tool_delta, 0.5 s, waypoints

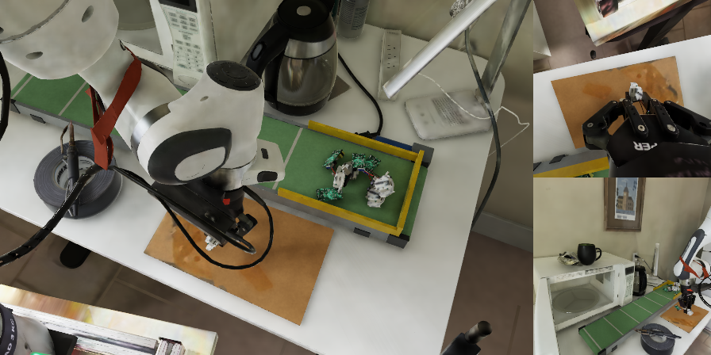R -85 768 358, -13 97 -18, -80 0 60, 31. Camera 818, 0 85 53, 100 0 0

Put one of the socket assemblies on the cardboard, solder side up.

R502507519498498503469
